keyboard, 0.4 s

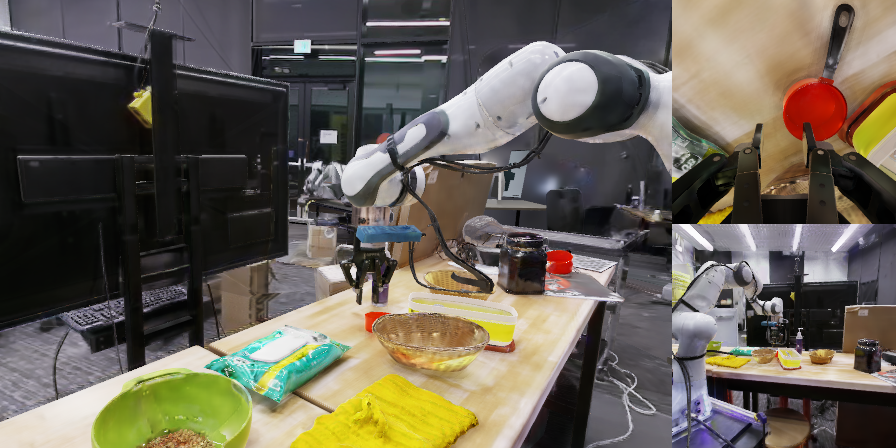R 84 338 914, 1 100 -7, 95 2 32, 35. Camera 420, 1 18 98, 100 -3 0

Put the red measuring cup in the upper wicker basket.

> f25 s2
